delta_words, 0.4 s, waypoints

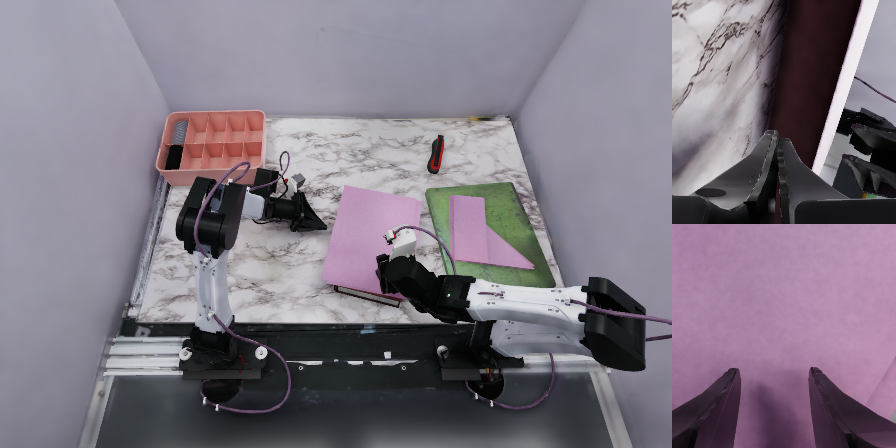R 134 852 364, -33 54 77, 93 3 37, 38. L -27 907 516, 91 40 10, 39 -92 7, 0. Camera 946, 1 87 49, 100 -1 0

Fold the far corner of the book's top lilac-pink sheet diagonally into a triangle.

R left 13 up 8 away 2 tipaway 1 tipleft 3 L down 1 away 1 tipaway 0 open 1
